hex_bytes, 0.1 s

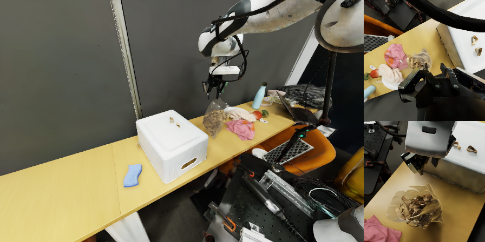R 188 277 678, 3 100 -5, -99 2 -10, 47. Camera 568, 1 55 83, 100 -2 0

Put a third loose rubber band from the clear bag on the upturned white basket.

7B475B80B8088048267B9
